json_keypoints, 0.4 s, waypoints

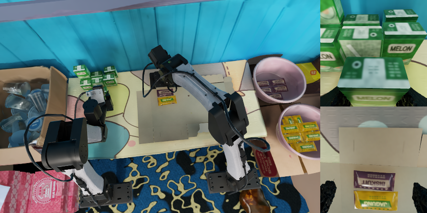R 436 -29 81, 28 4 -96, 0 -100 -4, 93. L 439 266 32, 91 1 -41, 1 -100 1, 49. Camera 33 24 872, 35 -2 -94, -10 -99 -2
{"right": {"points": [402.9, -34.0, 195.9, 436.0, 27.4, 83.2, 436.1, -85.3, 78.2]}, "left": {"points": [328.9, 265.6, 80.8, 439.0, 231.7, 32.4, 438.3, 300.8, 31.9]}}

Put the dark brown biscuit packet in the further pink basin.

{"right": {"points": [398.9, -33.5, 189.2, 428.8, 22.4, 72.5, 424.7, -91.5, 72.5]}, "left": {"points": [333.2, 264.8, 77.0, 444.9, 215.5, 33.0, 444.8, 314.3, 33.1]}}
